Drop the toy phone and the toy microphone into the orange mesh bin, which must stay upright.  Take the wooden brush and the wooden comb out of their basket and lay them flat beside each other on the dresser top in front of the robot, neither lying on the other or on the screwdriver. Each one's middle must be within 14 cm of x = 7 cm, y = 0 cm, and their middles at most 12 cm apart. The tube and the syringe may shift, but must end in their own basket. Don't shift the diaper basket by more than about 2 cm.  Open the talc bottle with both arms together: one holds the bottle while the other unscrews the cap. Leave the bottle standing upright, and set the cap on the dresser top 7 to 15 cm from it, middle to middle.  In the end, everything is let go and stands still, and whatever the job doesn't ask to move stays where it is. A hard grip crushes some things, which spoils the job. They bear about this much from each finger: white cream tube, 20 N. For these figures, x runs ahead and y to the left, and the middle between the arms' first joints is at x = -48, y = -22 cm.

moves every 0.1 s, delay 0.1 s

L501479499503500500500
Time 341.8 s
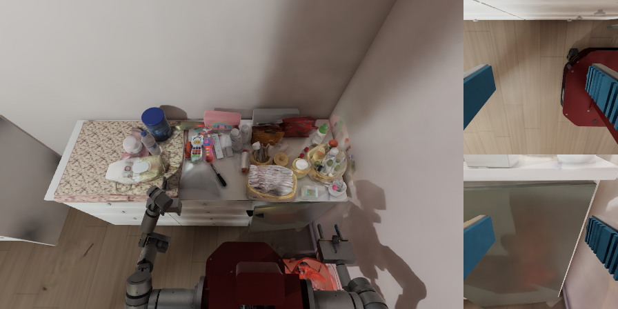C562 R611788304501534594600500498074e604756168 L415793321499600496600501499074e400761284

R500498501 L502457499506501500500
R500498501 L504451503509501499500
L506451506510501499500e476463517
L509459516513502500500
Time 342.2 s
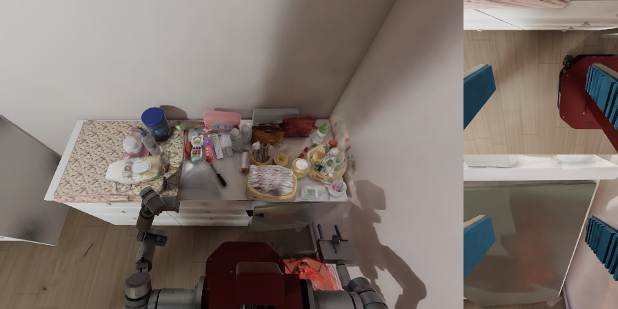C562 R611788304501534594600501498074e604756168 L417776321501600506600499499074e399754289

L513468525516502500500
L516474528516502500500e489480507
L516477530517502500500e484480503
L514479530517502500500
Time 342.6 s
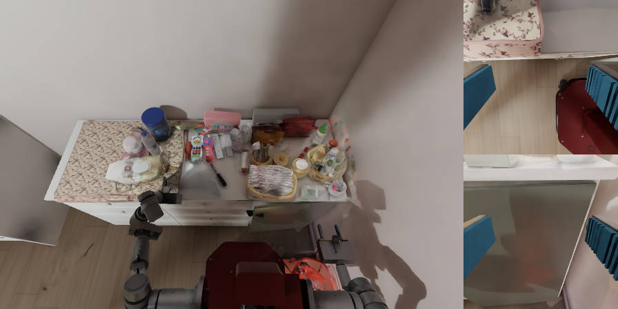C562 R611788304501534594600500498074e604756168 L423763332503596529600499496074e394744294

L516479530517501500500
L516479531517501500500
L516479530517502499500e507498505
L516479529517501499500e522509505
